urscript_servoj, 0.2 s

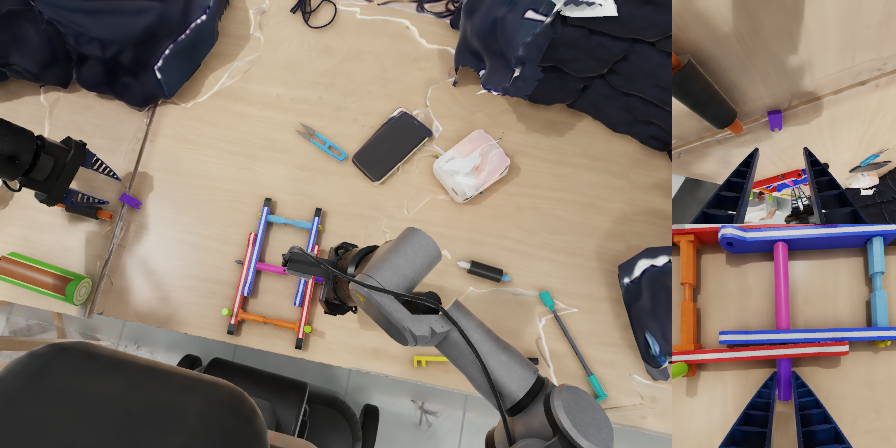R joints -35 -49 52 -111 120 -68 55, 278 -80 19, -2 36 -93, 100 5 0, 14. L joints -56 82 -89 -73 -33 -52 -136, 332 352 61, 4 -49 -87, 96 -23 17, 44. Camera 189 -120 911, 21 6 -98, 26 -97 0
servoj([-0.6131, -0.8559, 0.9056, -1.9288, 2.0882, -1.1921, 0.9558]) # right
rq_move(221) # right
servoj([-0.9835, 1.4261, -1.5591, -1.2725, -0.5754, -0.9129, -2.3676]) # left
rq_move(145) # left

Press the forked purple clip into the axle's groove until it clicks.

rq_move(255) # right
servoj([-0.9656, 1.3935, -1.5600, -1.2384, -0.5658, -0.9042, -2.3468]) # left
rq_move(169) # left
